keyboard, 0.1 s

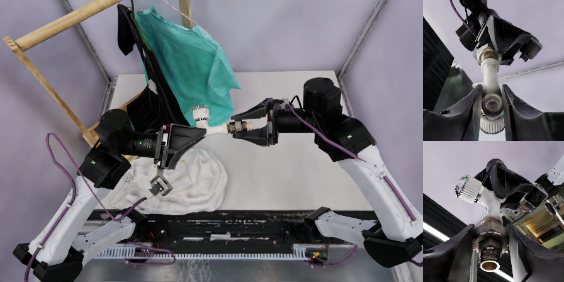R 42 503 325, -96 23 17, 8 77 -63, 40. L -45 507 302, 99 2 -13, 3 93 36, 23. Camera 970, -3 87 49, 100 4 0

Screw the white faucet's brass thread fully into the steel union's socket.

R> x11 L> r1 x12
